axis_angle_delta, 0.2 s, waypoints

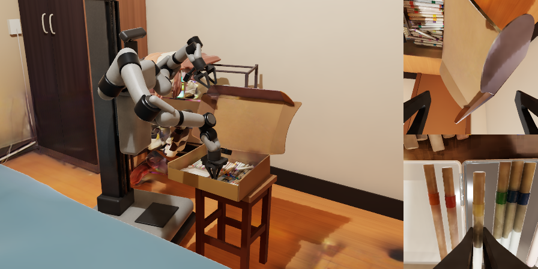R 401 -90 31, 1 3 -100, 96 -29 0, 9. L 279 236 358, 57 -3 -82, 4 100 -1, 89. Camera 894 -1666 829, -31 89 -34, 94 33 0

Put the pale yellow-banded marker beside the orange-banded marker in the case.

right position: -3.7 1.4 2.5; rotation: -0.02 0.13 0.99 0.6; gripper: 0.0
